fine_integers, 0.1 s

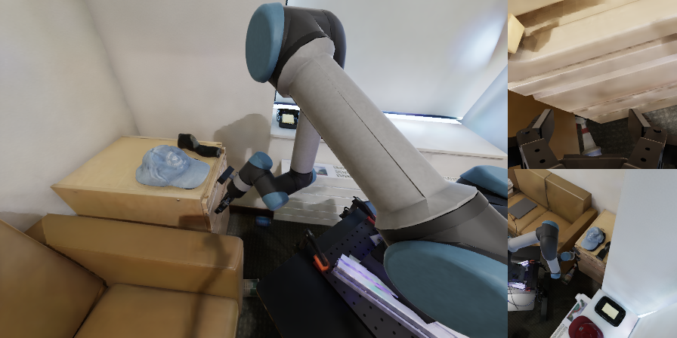R 526 239 -98, 28 45 -84, 64 -75 -19, 69. Camera 73 411 500, 62 -45 -64, -55 -83 5
52572,23937,-9830,-25734,-8764,-6139,6863

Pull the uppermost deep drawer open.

51993,24166,-10469,-25686,-8268,-6194,8456
